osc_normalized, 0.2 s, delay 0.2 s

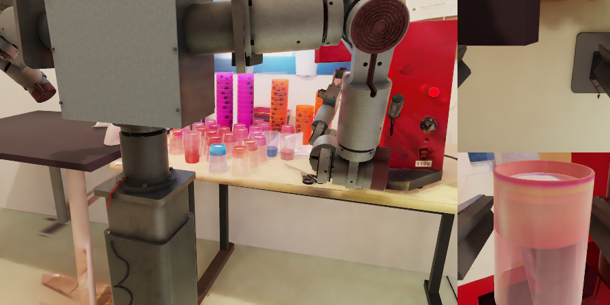R 626 -366 323, 93 -11 36, -37 -8 93, 60. L 308 471 184, -3 1 -100, 0 -100 -1, 82. Camera -682 -428 456, 89 33 -30, 34 -94 -1

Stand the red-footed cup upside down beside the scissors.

[-0.003, 0.057, 0.008, 0.000, 0.000, 0.000, -0.31, 0.000, 0.000, 0.000, 0.000, 0.000, 0.000, -0.99]
